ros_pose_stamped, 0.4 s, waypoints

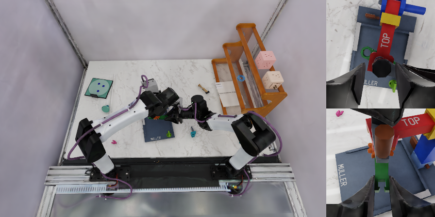R 268 14 110, 14 96 -24, 99 -14 0, 20. L 278 77 186, 65 19 -73, 33 -94 4, 43. Camera -167 28 953, 50 0 -87, -1 -100 -1
right_pose: {position: {x: 0.2681, y: 0.0140, z: 0.1100}, orientation: {x: -0.593, y: -0.515, z: -0.467, w: 0.405}}
right_gripper: {position: 0.0198}
left_pose: {position: {x: 0.2778, y: 0.0769, z: 0.1863}, orientation: {x: -0.916, y: -0.161, z: -0.364, w: 0.042}}
left_gripper: {position: 0.0429}

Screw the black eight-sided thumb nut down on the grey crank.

right_pose: {position: {x: 0.2685, y: 0.0135, z: 0.1097}, orientation: {x: -0.590, y: -0.516, z: -0.473, w: 0.402}}
right_gripper: {position: 0.0000}
left_pose: {position: {x: 0.2773, y: 0.0766, z: 0.1859}, orientation: {x: -0.918, y: -0.161, z: -0.362, w: 0.038}}
left_gripper: {position: 0.0000}
